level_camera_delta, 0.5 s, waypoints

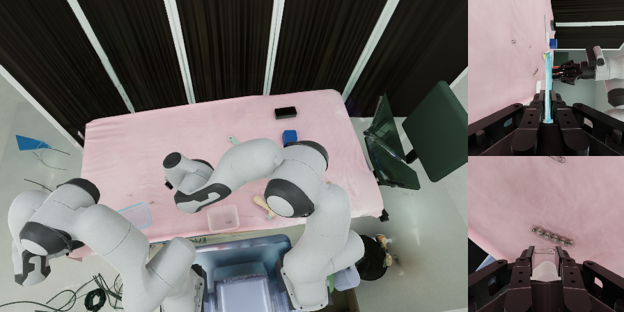R -189 1151 404, 12 99 -10, 58 2 82, 26. L -530 1129 292, 90 16 40, 15 -99 7, 7. Camera 1243, -2 88 48, 100 2 0

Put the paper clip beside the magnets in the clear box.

R570481456490468491475 L500500500500500500493
